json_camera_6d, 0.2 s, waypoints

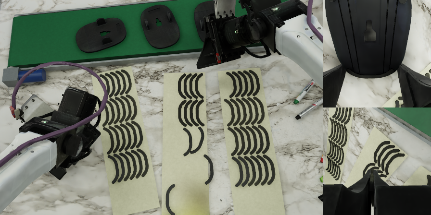R 89 -104 852, -65 10 76, 73 -23 65, 0. L -204 99 887, -31 6 95, 62 -74 25, 80. Camera 852, -9 -38 -92
{"right": {"position": [0.089, -0.104, 0.852], "rotation": [-0.234, -0.969, -0.075, 0.726, -0.226, 0.649], "gripper": 0.000}, "left": {"position": [-0.204, 0.099, 0.887], "rotation": [-0.720, -0.666, -0.197, 0.620, -0.744, 0.250], "gripper": 0.080}}

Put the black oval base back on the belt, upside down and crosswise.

{"right": {"position": [0.089, -0.104, 0.852], "rotation": [-0.233, -0.969, -0.077, 0.726, -0.226, 0.650], "gripper": 0.000}, "left": {"position": [-0.203, 0.094, 0.879], "rotation": [-0.729, -0.651, -0.212, 0.616, -0.759, 0.212], "gripper": 0.063}}
